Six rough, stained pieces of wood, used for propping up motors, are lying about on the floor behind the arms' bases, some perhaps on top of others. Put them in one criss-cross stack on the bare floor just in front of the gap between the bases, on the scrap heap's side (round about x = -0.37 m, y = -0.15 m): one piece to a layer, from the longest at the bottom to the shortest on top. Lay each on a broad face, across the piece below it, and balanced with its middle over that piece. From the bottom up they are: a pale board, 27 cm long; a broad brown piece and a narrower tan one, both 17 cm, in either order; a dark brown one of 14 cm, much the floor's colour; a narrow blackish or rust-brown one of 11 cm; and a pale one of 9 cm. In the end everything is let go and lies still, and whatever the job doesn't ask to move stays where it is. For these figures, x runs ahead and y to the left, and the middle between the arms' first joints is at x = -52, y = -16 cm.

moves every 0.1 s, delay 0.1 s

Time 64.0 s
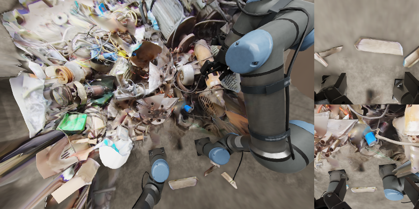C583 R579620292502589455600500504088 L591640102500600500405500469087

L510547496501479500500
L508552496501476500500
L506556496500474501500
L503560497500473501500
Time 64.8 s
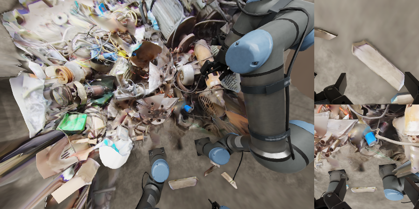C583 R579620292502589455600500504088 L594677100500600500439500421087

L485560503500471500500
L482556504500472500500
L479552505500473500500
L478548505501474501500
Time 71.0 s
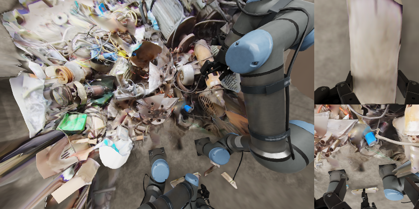C583 R579620292502589455600500504088 L579715118500600500537500407066

L494485555499467500490
L490490546499471500490
L489493535499476500490
L492496521500484500490
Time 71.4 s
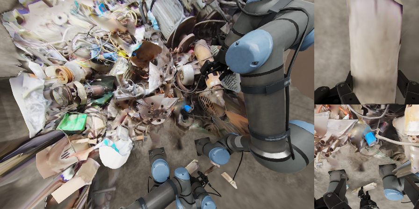C583 R579620292502589455600500504088 L577711134500600499566499425066

L496499509500493500490
L499500502
hold
hold
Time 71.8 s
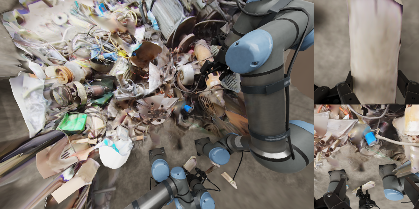C583 R579620292502589455600500504088 L576710138501600499573499432066

hold
L501501502500498500490
L503501508500494500490
L506502518500489500490
L509503528500484500490
L510505537500479500490
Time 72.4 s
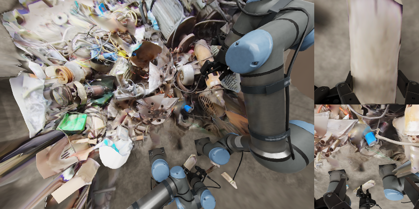C583 R579620292502589455600500504088 L578710143501600499580499440066

L509506544500474500490
L506506550500471500490
L502506555499468500490
L497506558499467500490
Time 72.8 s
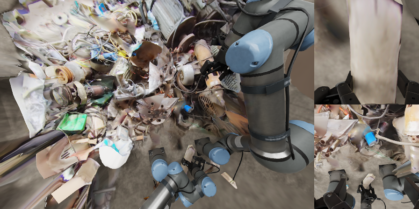C583 R579620292502589455600500504088 L580712161501600500596499471066

L492507559499466500490
L487507558500467500490
L482507555500467500490
L478506550500469500490
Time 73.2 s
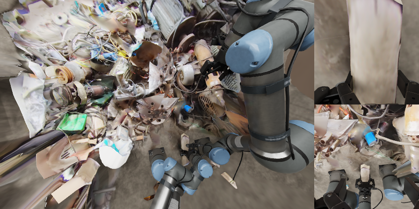C583 R579620292502589455600500504088 L577714179501600500600499507066

L476505544499471500490
L476505537499475499490
L479504530500479499490
L483503521500485500490
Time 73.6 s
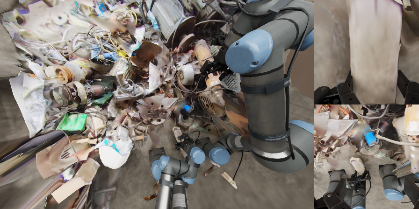C583 R579620292502589455600500504088 L568716196502600500590498544066

L489502513500490500490
L494501505500496500490
L499500502
hold
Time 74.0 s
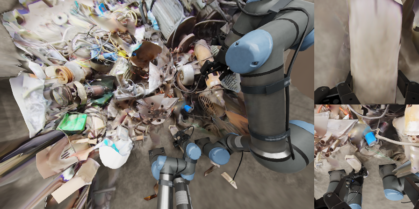C583 R579620292502589455600500504088 L565717199502600500586498551066

hold
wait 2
L500504500
L500507500
L500510499
